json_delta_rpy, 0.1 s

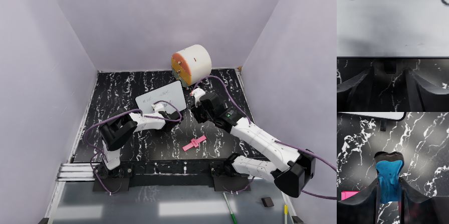R 252 -136 181, 64 31 -70, 52 -85 10, 19. L 274 68 21, 62 30 -72, 42 -91 -2, 47. Camera -124 16 851, 51 0 -86, -1 -100 0

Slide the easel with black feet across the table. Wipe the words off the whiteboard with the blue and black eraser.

{"right": {"position": {"x": -0.1, "y": 2.0, "z": 0.4}, "rotation": {"roll": 0.9, "pitch": -1.4, "yaw": -0.5}, "grip": 0.10}, "left": {"position": {"x": -6.5, "y": -2.1, "z": 7.7}, "rotation": {"roll": -0.4, "pitch": -0.4, "yaw": -0.9}, "grip": 0.56}}
